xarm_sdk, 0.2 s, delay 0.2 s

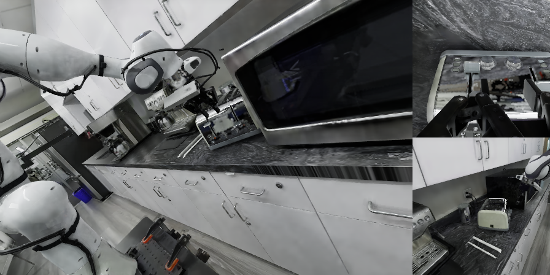R 586 -77 188, 30 15 -94, -43 90 0, 44. Camera 130 -686 371, 50 81 -32, 62 -58 -53
arm.set_servo_cartesian([586.3, -77.2, 187.6, 179.8, 19.7, -154.7])
arm.set_gripper_position(445)

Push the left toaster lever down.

arm.set_servo_cartesian([588.1, -2.9, 176.6, 180.1, 19.6, -155.1])
arm.set_gripper_position(1)
